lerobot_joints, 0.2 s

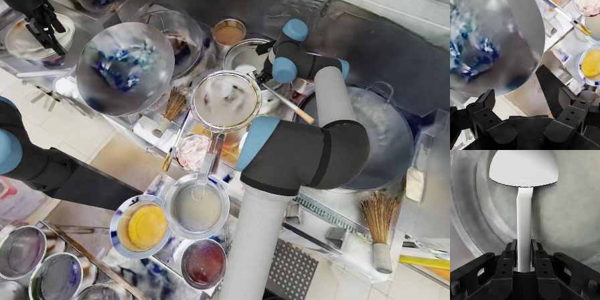R joints -164 -27 48 -112 -76 -44, 759 -24 171, -5 23 -97, 87 -47 -15, 17. L joints -205 -116 115 -90 -90 17, 337 443 499, 1 0 -100, -66 -75 -1, 85. Camera 140 -200 929, 32 19 -93, 51 -86 0
{"right_j1.pos": -163.6, "right_j2.pos": -26.8, "right_j3.pos": 48.1, "right_j4.pos": -112.3, "right_j5.pos": -76.5, "right_j6.pos": -44.0, "right_grip.pos": 20, "left_j1.pos": -204.5, "left_j2.pos": -115.7, "left_j3.pos": 115.1, "left_j4.pos": -89.7, "left_j5.pos": -89.9, "left_j6.pos": 16.6, "left_grip.pos": 100}

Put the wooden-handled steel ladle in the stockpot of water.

{"right_j1.pos": -163.4, "right_j2.pos": -26.0, "right_j3.pos": 46.8, "right_j4.pos": -111.3, "right_j5.pos": -77.0, "right_j6.pos": -44.3, "right_grip.pos": 0, "left_j1.pos": -204.5, "left_j2.pos": -115.7, "left_j3.pos": 115.1, "left_j4.pos": -89.7, "left_j5.pos": -89.9, "left_j6.pos": 16.6, "left_grip.pos": 100}
